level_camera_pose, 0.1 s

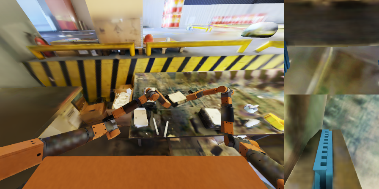R 421 555 568, -35 77 54, 87 6 48, 0. L 231 556 505, 66 70 28, 39 0 -92, 64. Base. Camera 704, -1 67 74, 100 2 0
R605639392465577554587506548000 L558639376566570528539500408064 B500500500

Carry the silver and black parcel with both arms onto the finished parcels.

R605639391466577554588506547000 L559638376567569527537501407064
